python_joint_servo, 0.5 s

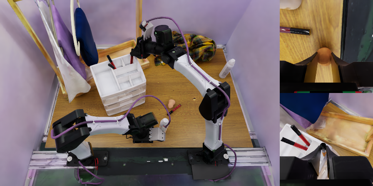R joints 32 116 112 -16 -26 8, 456 69 294, 49 82 -30, 77 -57 -28, 13. L joints -69 90 48 -29 9 25, 96 33 23, -3 -34 -94, -100 9 0, 31. Camera -160 45 958, 50 -1 -87, -1 -100 0
right.servo_j([0.553, 2.017, 1.955, -0.277, -0.447, 0.138])
right.gripper.move(0.013)
left.servo_j([-1.206, 1.573, 0.833, -0.508, 0.150, 0.432])
left.gripper.move(0.031)

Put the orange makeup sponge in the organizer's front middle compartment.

right.servo_j([0.556, 2.004, 1.917, -0.241, -0.430, 0.153])
right.gripper.move(0.034)
left.servo_j([-1.206, 1.573, 0.830, -0.505, 0.150, 0.434])
left.gripper.move(0.026)
